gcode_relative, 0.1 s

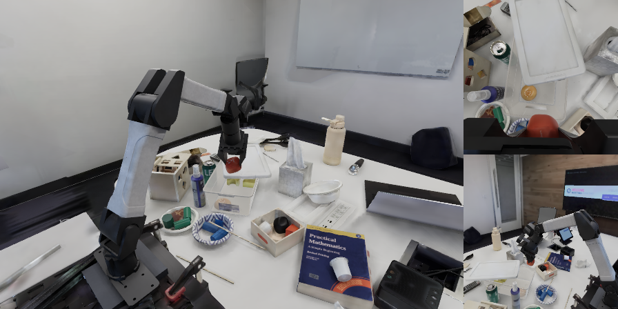R 458 90 233, 36 27 -89, 57 -82 -2, 45. Camera -105 -469 663, 63 63 -44, 69 -72 -4

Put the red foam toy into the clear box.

G91 G1 X-0.2 Y12.0 Z-4.7 A0.5 B-0.1 C-0.1 S33.8
